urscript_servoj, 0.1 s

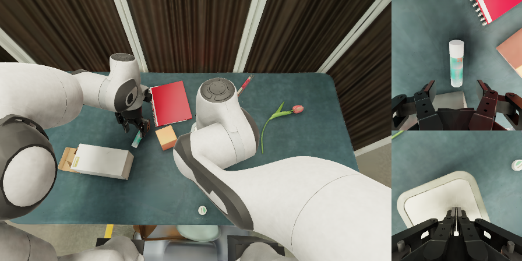R joints 15 -12 13 -149 3 137 100, 373 -57 181, -1 -1 -100, -87 50 0, 1. L joints 13 19 -15 -128 12 125 -39, 455 243 72, -34 10 -93, -31 -95 1, 60. Camera 137 -22 863, 39 2 -92, 4 -100 0
servoj([0.2658, -0.2066, 0.2213, -2.6076, 0.0531, 2.3929, 1.7466]) # right
rq_move(251) # right
servoj([0.2183, 0.3328, -0.2660, -2.2266, 0.2064, 2.1821, -0.6751]) # left
rq_move(75) # left

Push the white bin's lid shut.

servoj([0.2683, -0.1973, 0.2235, -2.6094, 0.0644, 2.4120, 1.7631]) # right
rq_move(255) # right
servoj([0.2159, 0.3255, -0.2657, -2.2483, 0.2137, 2.2123, -0.6813]) # left
rq_move(74) # left
